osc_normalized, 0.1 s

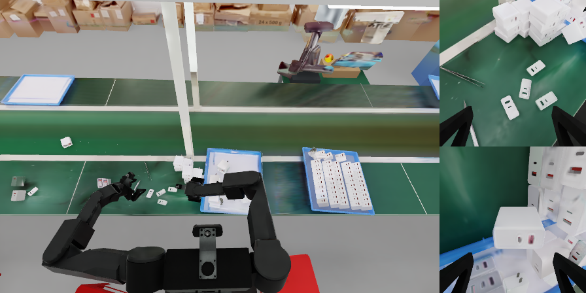R 453 62 87, 39 -17 -91, 89 -18 41, 81. L 444 373 169, 54 -55 -64, -71 -71 1, 82. Camera -116 -16 1338, 57 -3 -82, -2 -100 2

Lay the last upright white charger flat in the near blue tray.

[0.000, 0.000, 0.000, 0.000, 0.000, 0.000, -0.66, 0.000, 0.000, 0.000, 0.000, 0.000, 0.000, -0.66]
